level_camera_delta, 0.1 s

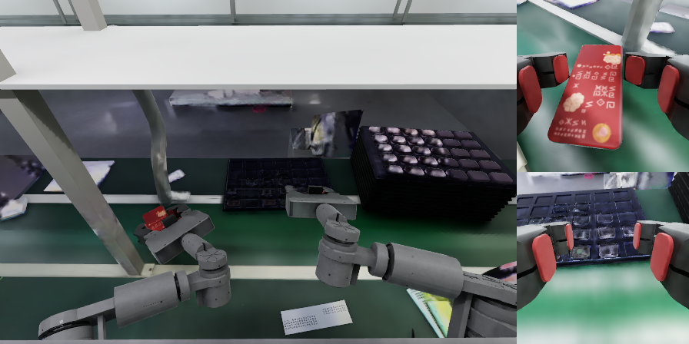R 173 673 626, 4 61 79, 100 1 -6, 106. L -371 744 557, -59 51 63, 75 4 66, 60. Base. Camera 1529, 0 68 74, 100 1 0

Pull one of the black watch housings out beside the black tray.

R512509517509508501499 L500500500500500500489 B500500500
